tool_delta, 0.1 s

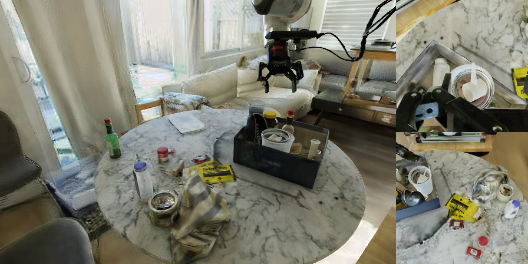R 272 227 721, 0 82 -58, -100 0 0, 88. Camera 526, -1 46 89, 100 2 0

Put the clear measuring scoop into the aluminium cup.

done
